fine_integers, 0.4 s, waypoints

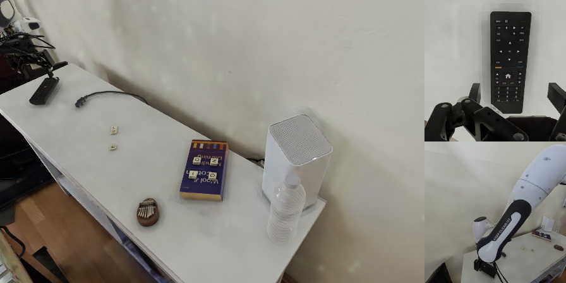R 427 504 70, 1 1 -100, -70 72 0, 83. Camera 181 -616 595, 52 50 -70, 66 -75 -5
42703,50411,6981,-11744,28990,46,8345

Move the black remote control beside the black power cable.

41753,49291,13607,-11744,29060,-72,8360
